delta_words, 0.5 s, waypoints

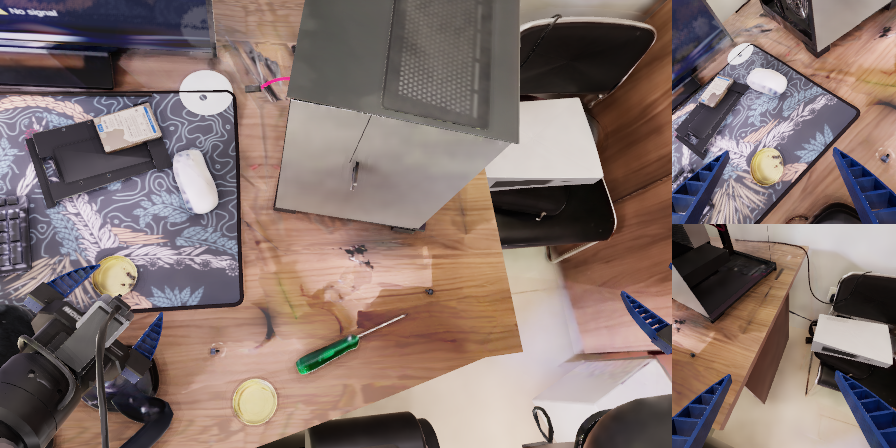R 601 664 136, -37 58 73, 90 2 44, 102. L -176 719 107, 31 63 71, 79 25 -56, 102. Camera 866, 16 94 30, 99 -16 0

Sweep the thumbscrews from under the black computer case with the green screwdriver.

L right 103 down 40 away 70 tipaway 9 cw 36 tipleft 30
